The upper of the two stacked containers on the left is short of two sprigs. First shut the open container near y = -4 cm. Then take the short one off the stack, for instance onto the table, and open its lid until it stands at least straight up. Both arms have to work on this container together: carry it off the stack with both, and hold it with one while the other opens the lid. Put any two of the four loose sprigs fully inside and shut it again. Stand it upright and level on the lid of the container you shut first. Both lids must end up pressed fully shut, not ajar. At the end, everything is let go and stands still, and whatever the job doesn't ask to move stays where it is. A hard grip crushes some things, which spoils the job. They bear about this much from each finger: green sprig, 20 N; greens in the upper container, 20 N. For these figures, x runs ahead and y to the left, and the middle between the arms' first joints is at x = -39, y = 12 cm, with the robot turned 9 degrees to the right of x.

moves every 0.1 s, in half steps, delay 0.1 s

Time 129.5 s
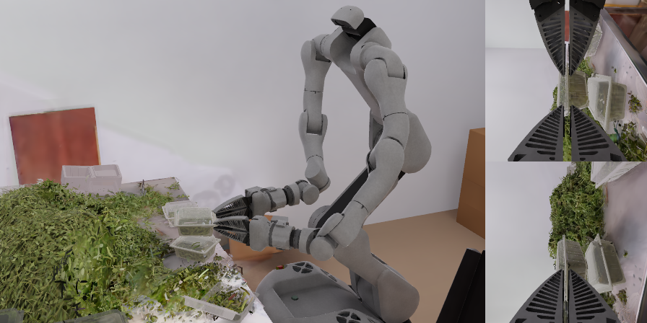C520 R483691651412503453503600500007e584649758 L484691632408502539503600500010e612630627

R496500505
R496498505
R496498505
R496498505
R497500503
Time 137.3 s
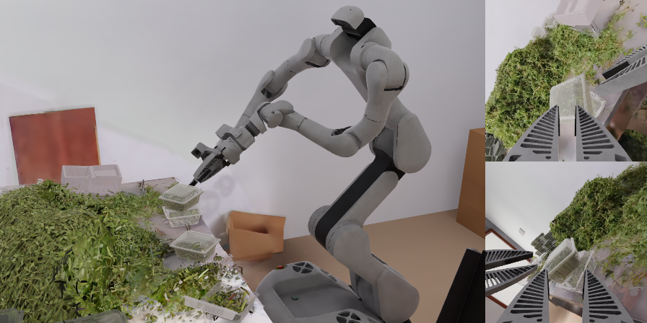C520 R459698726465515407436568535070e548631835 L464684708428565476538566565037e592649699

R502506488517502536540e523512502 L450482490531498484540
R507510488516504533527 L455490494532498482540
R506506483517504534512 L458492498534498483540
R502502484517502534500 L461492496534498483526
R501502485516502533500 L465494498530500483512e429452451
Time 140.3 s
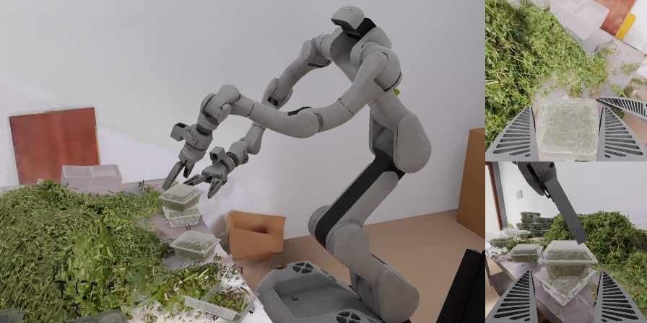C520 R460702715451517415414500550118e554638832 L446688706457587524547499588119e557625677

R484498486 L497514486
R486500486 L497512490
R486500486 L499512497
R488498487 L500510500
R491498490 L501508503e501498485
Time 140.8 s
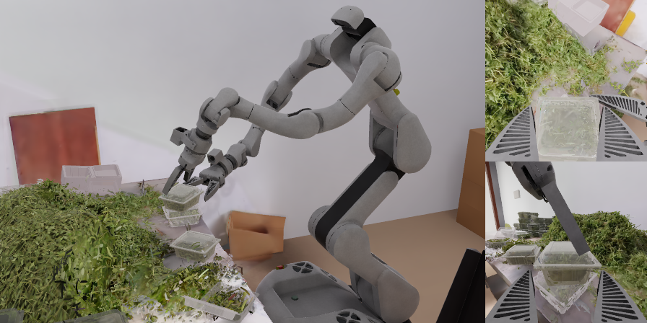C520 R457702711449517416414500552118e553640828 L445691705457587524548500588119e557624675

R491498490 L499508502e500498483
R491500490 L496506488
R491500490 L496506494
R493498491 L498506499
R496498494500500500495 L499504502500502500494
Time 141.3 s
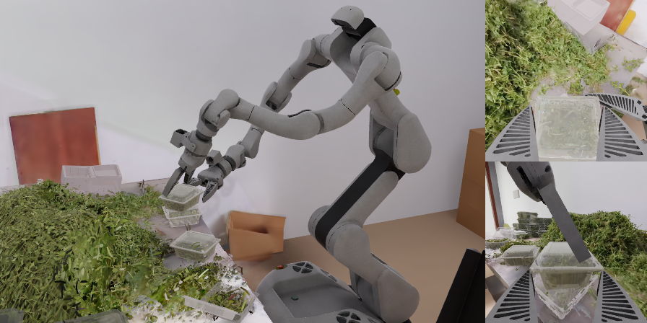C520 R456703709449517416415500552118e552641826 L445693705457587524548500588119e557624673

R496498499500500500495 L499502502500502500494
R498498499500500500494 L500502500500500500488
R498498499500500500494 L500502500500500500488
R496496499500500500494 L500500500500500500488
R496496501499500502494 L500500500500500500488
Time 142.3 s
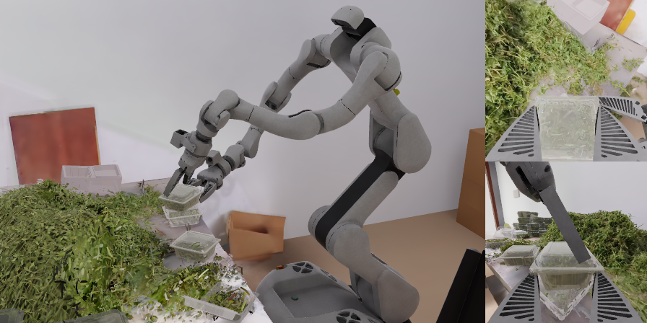C520 R456703709449517416414500552100e552641826 L445693705457587524548500588104e557624673

R500498500500500500507
hold
hold
hold
hold
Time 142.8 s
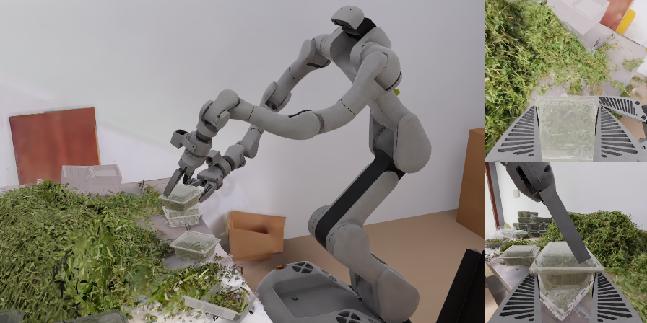C520 R456703709449517416414500552100e552641826 L445693705457587524548500588104e557625673

L500498500501500503500
L500494500502500505500
L503490499505500510500
L503484499507500515500
L507482498510500519500
L508482496512500519500e557552483
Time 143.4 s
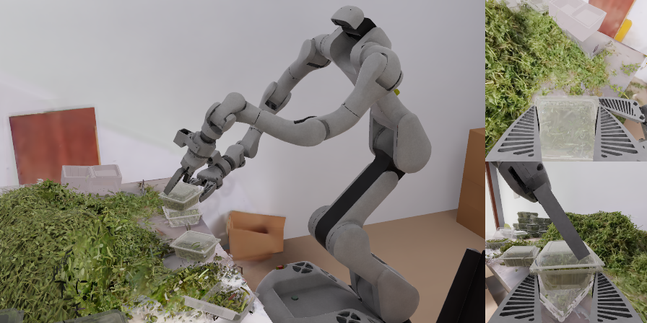C520 R455702708449517416414500552100e552641826 L446691704451583527548500588104e564632672

L512478496515500524500e576562483
L515472493514500531500
L521472490517502534500
L525474490519502535500
L529478489517500536500
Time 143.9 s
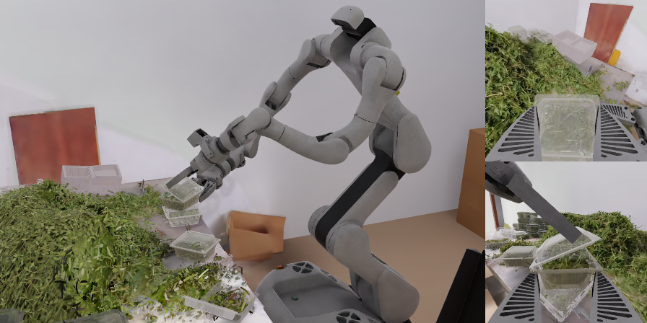C520 R455702709449517416414500552100e552641826 L448683703432563538548499588104e584646671

L532480488517498536500
L533484486519500535500e606532513
L535486487519500535500e594522504
L537490486517500534500
R500502500500500500507 L538496484517500534500
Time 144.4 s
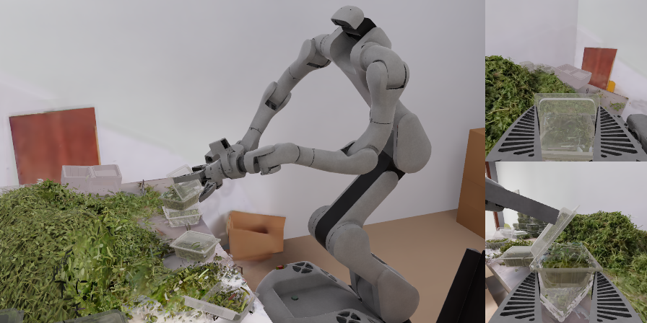C520 R455702709449517416414500552099e552641826 L455677699417531546548499588103e608655675

L538500484517500534500
L538504484517500534500
L538506484518500532500
L533510486517500530500
L522508493510500521500e484496479
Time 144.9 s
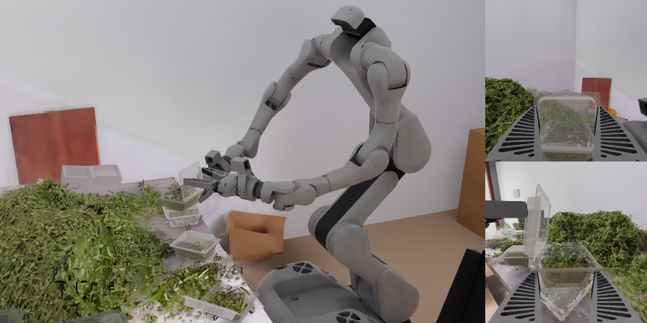C520 R456703709449517416414500551098e552641826 L464675694412497548548499588103e617656676

L517508495507502515500e477496477
R498496499 L517508495507502515500
L514508497507502515500
L509506499504500512504
L507504498505500510500
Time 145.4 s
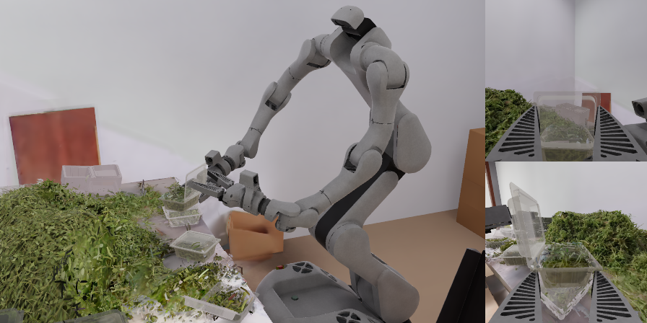C520 R455703709449517416414500552098e552641826 L468677692414478547548500588102e609655670

L507504498505502508500
L507504498505502508500e448482468
L506504500503502510500e433474463
L506504502498502506500
R500500500500500500507 L498500506
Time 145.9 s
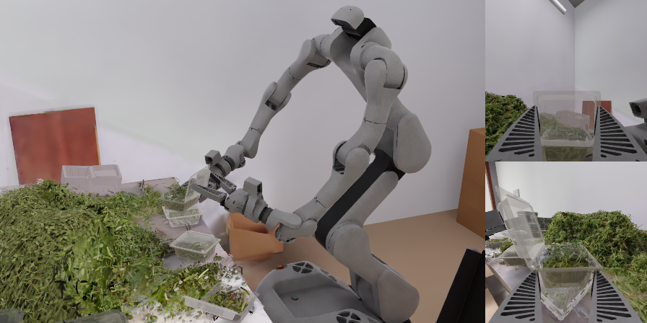C520 R455703709449517416414500552097e552641826 L470678691416470546548500588102e599652666

L499498504
hold
hold
hold
hold
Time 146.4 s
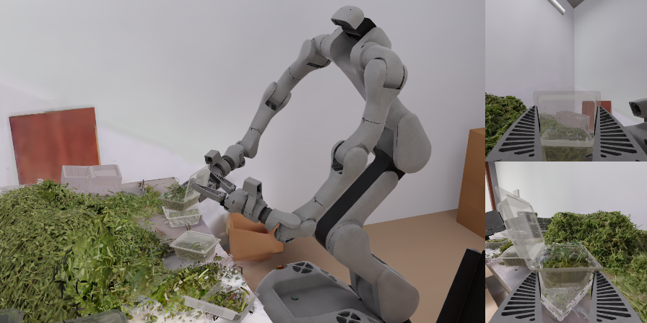C520 R455703709449517416414500552097e552641826 L470677691416470546548500588102e597651666

hold
R503502499500500500522 L501502503500500500518
R503502499500500500522 L501502503500500500518
R500504500500500500514 L503500499500500500512
R499506502 L503500497
R504506512 L514506490e507498488
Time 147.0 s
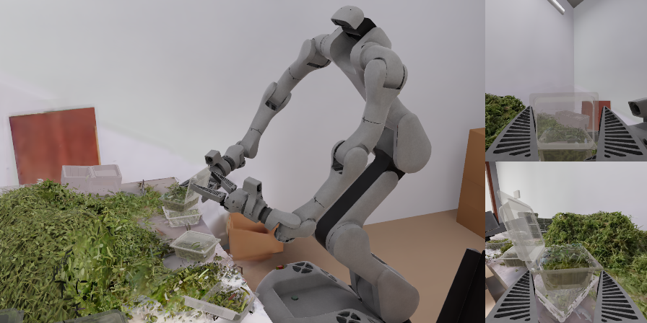C520 R455702708449516415414500552118e552641826 L470678692416470546548500587118e599652666

R510504519 L526510482e516500485
R521504535 L530514475495498492494
R529504549 L529510479492498486494
R529506555503506497495 L526512488488498474488
R524506556504510495495 L519512494484498467488e638500484
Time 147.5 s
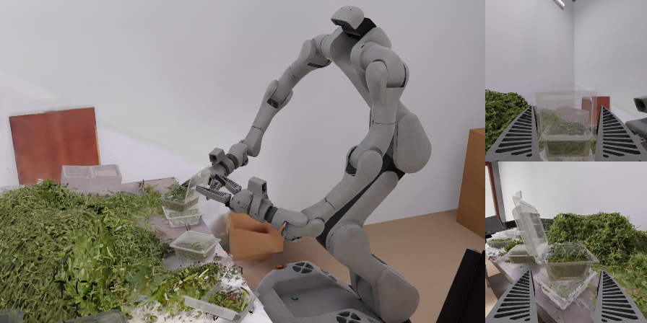C520 R460702716448516416415500552116e554637832 L475679688414480547548500588108e614653664

R513510558508516490494 L516506497481498463488e620490475
R500514564514522486494 L518508498480500461488
R489514572514526484494 L511506498483498466488
R482516579514526484494 L510504497483498470488
R484516567513520488494 L508502496487498476488
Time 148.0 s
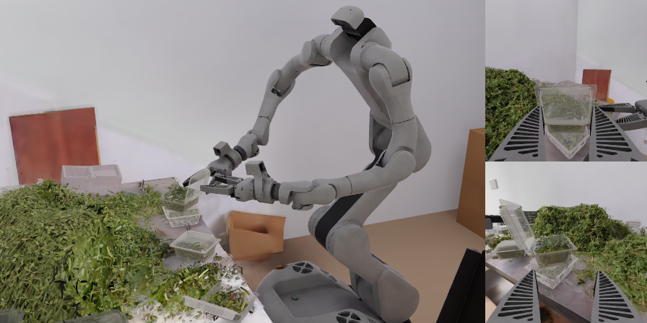C520 R460702729437527427425503566105e557629843 L476680688412511546547499588084e634652660

R482514566512520490494e515474524 L506500496487498476488
R478516573511524487494e515474524 L503500497486498474488
R494532568512522483494 L503496499489500479488
R487524565514522486494 L499492496489500483488
R477516562513522488494 L499496496491500484488
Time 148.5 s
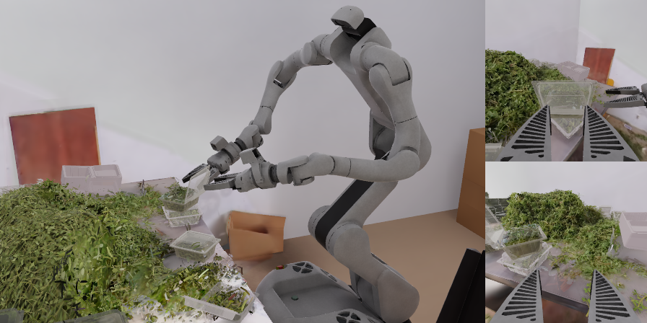C520 R454705746428542445441504581091e558621849 L478681688417536543546499589055e634650655

R480516554510520489494 L498494495492498486489
R486508531506512494494 L498494495494498494495
R482512515506512494494 L497494497
R476518508507514492494e499526485 L497496497
R476516502507514492494e501532481 L497498497499500497500
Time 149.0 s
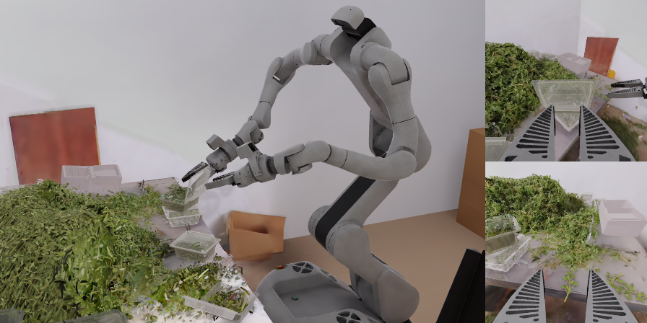C520 R449707754424549457451502587079e557619850 L478680688419542541545500589044e631649652

R496530505506512489494 L499498497
R501524504505508493494 L499496497
R492510499503506497494
R488508498503506497494
R488508498501506498494
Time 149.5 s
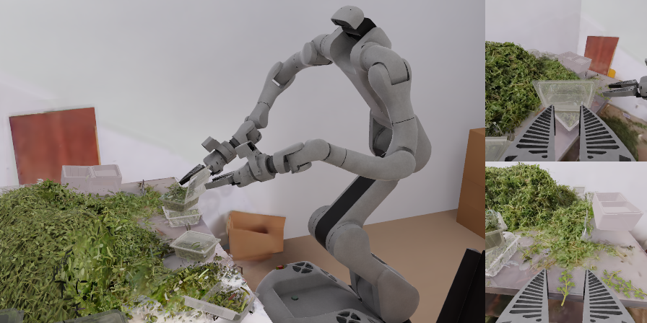C520 R447711754424555465458501591067e557624846 L478680687420543541545500589044e630649652

R488508498501504498494
R489508500503504497494
R491508501503504497494
R493504502503504499494e505514491
R495504502500502500494e506510494
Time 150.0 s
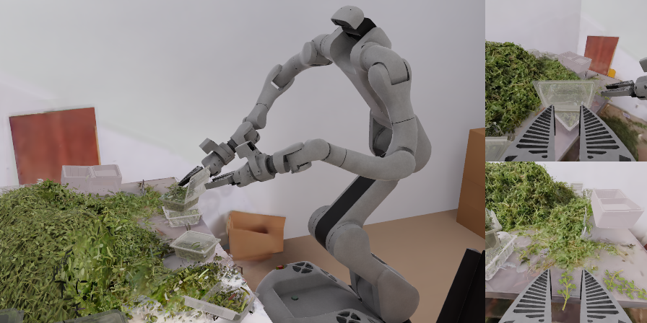C520 R444711752423556468461500592053e556627844 L478680687420544541545500589044e630649652

R507514505501500498494
R507510505501500498494
R503506503501500498494
R502506505
R503504503
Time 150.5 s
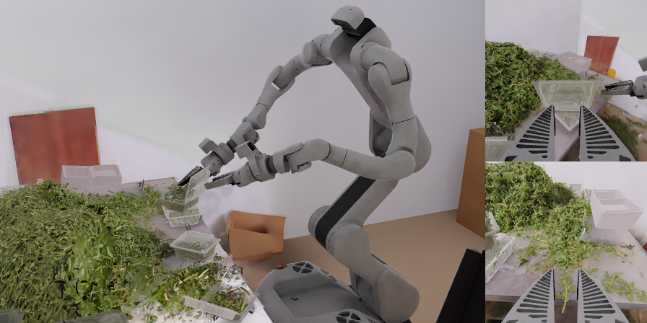C520 R445712753424556468461500592042e556628843 L478680687420544541545500589044e630649652

R501504503
hold
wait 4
R502514501
R506528500
R505528498
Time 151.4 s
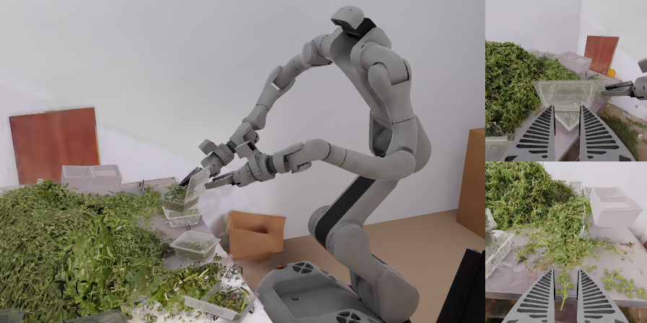C520 R445715754424557468461500592041e556628843 L478680687420544541545500589044e630649652

R501520496
R499512497
R499506497
R499502497499500502495
R499502496499500502495
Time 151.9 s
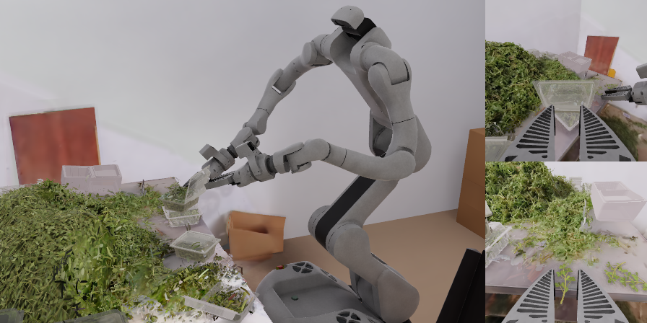C520 R446719754424557468461500592040e557631841 L478680687420544541545500589044e630649652

R501500498499500502495
R501498498499500502495
R501498498499500502495
R501498498500500500495
R500500500500500500495
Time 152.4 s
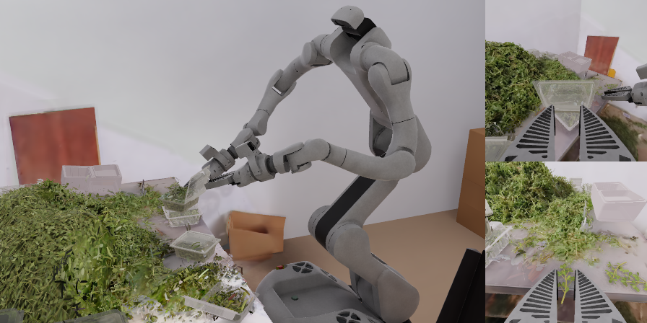C520 R446720753424557468461500592028e558631841 L478680687420544541545500589044e630649652

R500500500500500500495
R498500499500500500495
R498500499500500500495
R500500500500500500495
hold
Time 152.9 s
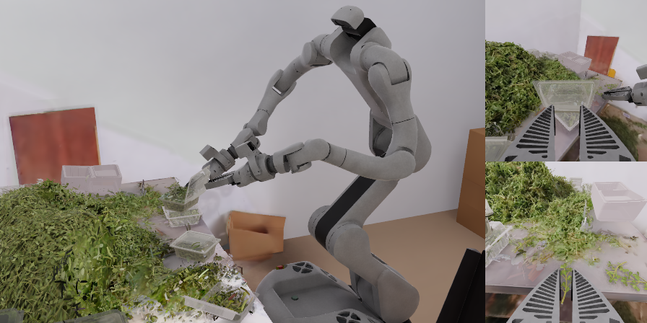C520 R446720753424557468461500592020e558631841 L478680687420544541545500589044e630649652

hold
hold
R498490499
R498480499
R497466501
R497456503
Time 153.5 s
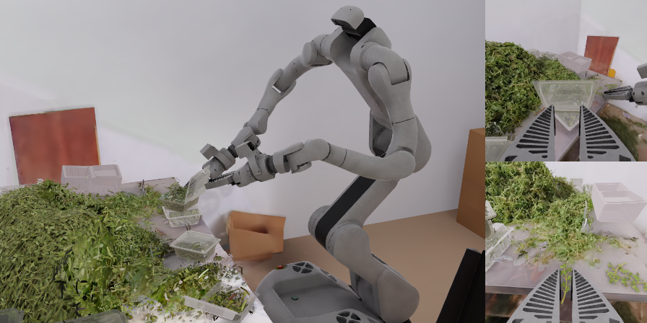C520 R446717753424557468461500592019e557630842 L478680687420544541545500589044e630649652

R497470503
R497490503
Re507506498
hold
R508508501
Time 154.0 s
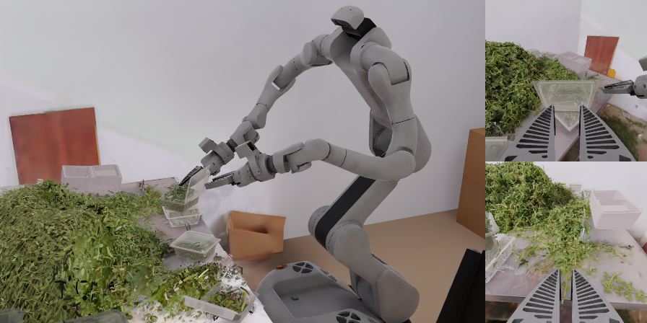C520 R445712753424556468462500592019e557628843 L478680687420544541545500589044e630649652

R506506500
hold
hold
hold
hold
hold
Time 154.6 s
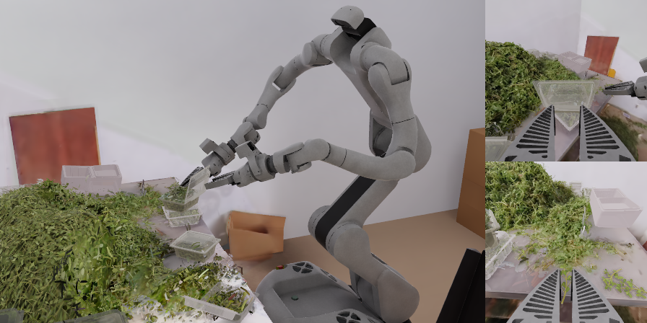C520 R446713753424557468461500592019e557628844 L478680687420544541545500589044e630649652

hold
R500484494500496500500
R500470487500492500500
R500440477500484500500
R498414465499478502500
R496400458501474503500e479450522
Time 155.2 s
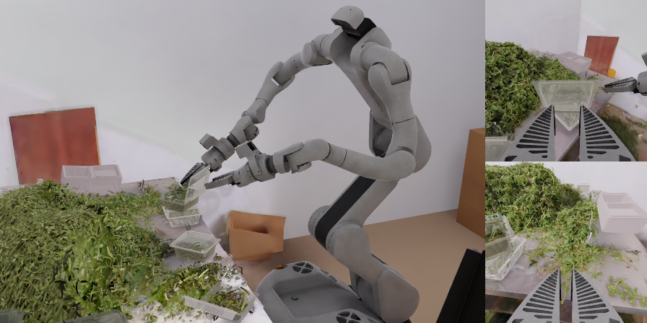C520 R447705749427557462454501589019e555624846 L478680687420544541545500589044e630649652

R497402454502472501500e479454516
R515446448501474498500
R510466442503476499500
R500468442500478500500
R498472435499478502500
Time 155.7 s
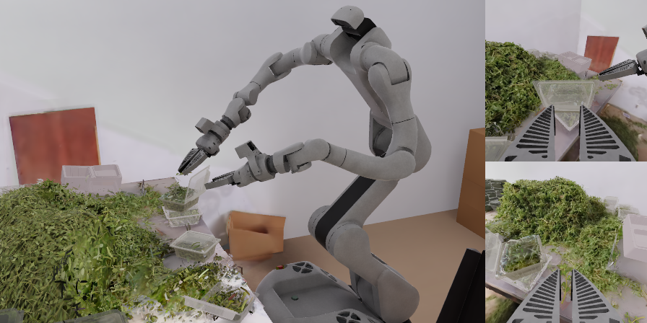C520 R448689736438557446435500576019e550617847 L478680687420544541545500589044e630649652

R497482431499478502500e483542464
R498484423499478502500e480548455
R501494451498488499500
R501490451498486499500
R501490439500480500500
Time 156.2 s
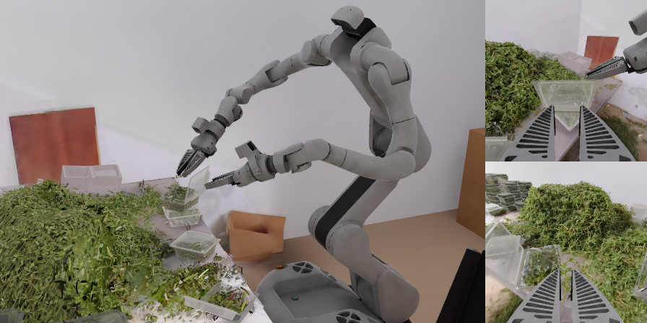C520 R449686721448557437423500563019e545624840 L478680687420544541545500589044e630649652

R498484429499480502500
R499486427497482501500
R501494432497484501500
R500496449499488502500
R501500458499492502500
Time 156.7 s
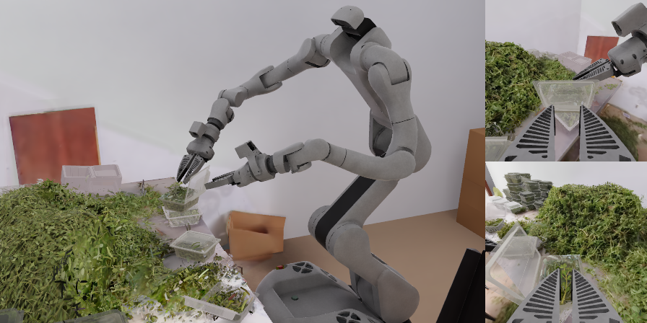C520 R451686705459557429413500550019e539629831 L478680687420544541545500589044e630649652

R502506465499494502500e496520471
R505506470498494499500e498518476
R506506479
R502512490
R498512493
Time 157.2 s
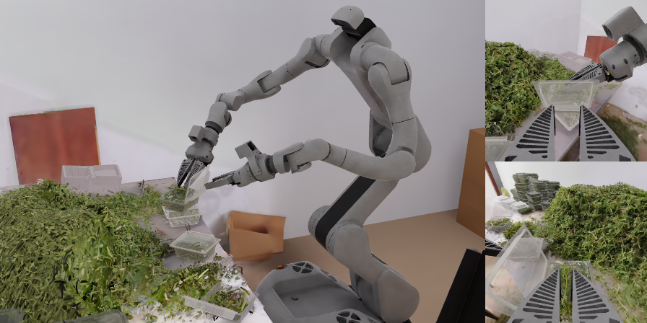C520 R452688699462557427411500546019e538632825 L478680687420544541545500589044e630649652

R498508493
R499504491
R498504493499498502500
R498506495
R495504496
